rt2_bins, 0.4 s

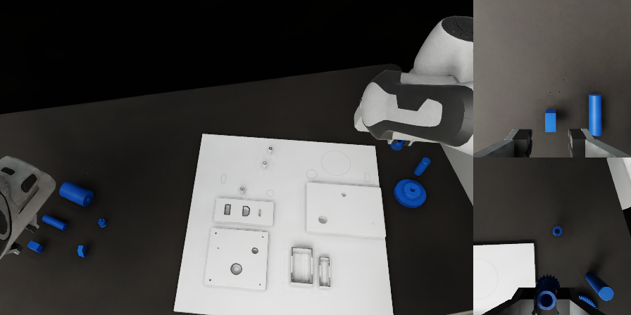R 544 -394 92, 3 -1 -100, -30 -95 0, 14. L 483 333 67, 0 0 -100, 82 -57 0, 29. Camera 143 7 765, 53 -9 -85, -18 -98 0

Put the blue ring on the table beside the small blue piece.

0 128 122 96 128 128 129 255 128 128 128 128 128 128 159
